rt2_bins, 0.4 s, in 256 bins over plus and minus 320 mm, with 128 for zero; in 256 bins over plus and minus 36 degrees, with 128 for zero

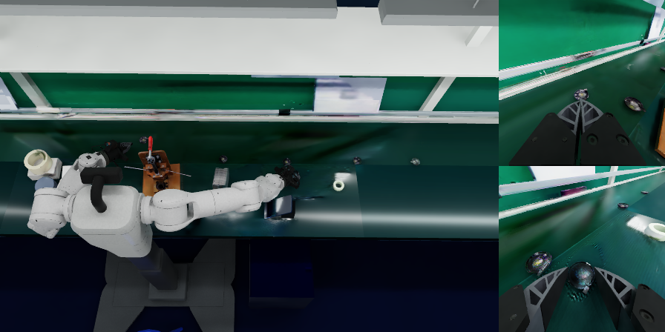R 383 -699 8, 56 -56 -61, -70 -71 0, 43. L 513 121 69, 72 -53 -45, -59 -81 0, 0. Camera -487 -469 1817, 45 0 -89, 1 -100 1

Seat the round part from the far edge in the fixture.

0 127 130 135 127 128 130 170 128 128 128 128 128 128 255
